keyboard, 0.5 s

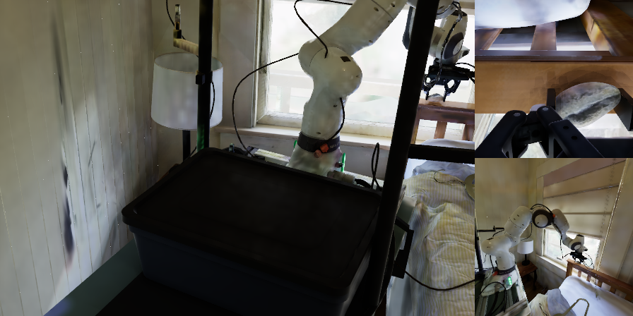R 755 734 1931, 6 97 24, -98 0 21, 58. Camera 859, 1 46 89, 100 -3 0

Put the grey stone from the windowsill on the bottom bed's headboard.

> z30
